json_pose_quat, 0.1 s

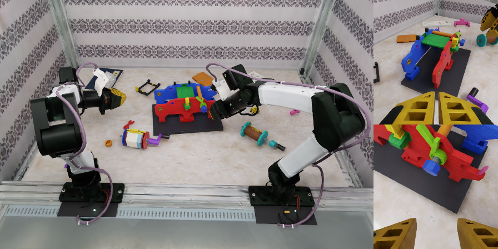R 267 -113 128, 51 37 -78, 58 -81 -1, 37. L 267 225 188, 49 -82 -29, -86 -51 0, 0. Camera -534 -14 820, 73 2 -69, 2 -100 0
{"right": {"position": [0.267, -0.113, 0.128], "rotation": [0.106, -0.897, -0.287, -0.318], "gripper": 0.037}, "left": {"position": [0.267, 0.225, 0.188], "rotation": [0.294, 0.699, -0.399, 0.516], "gripper": 0.000}}

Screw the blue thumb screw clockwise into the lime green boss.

{"right": {"position": [0.276, -0.121, 0.124], "rotation": [-0.012, -0.863, -0.323, -0.388], "gripper": 0.036}}
